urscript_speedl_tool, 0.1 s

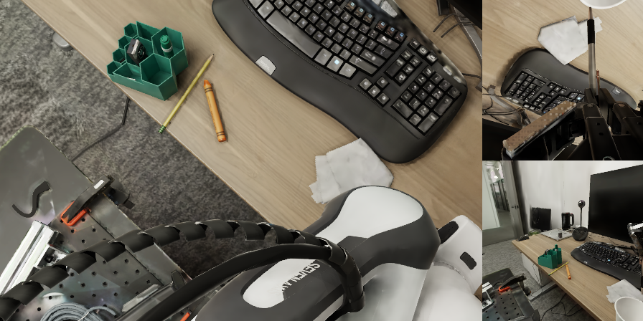R 184 812 79, -2 87 50, -100 -4 2, 12. Camera 1052, 0 98 18, 100 0 0

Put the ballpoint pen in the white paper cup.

speedl(in_tool([0.028, 0.025, 0.017, -0.01, -0.13, -0.06]), a=5)
rq_move(255)
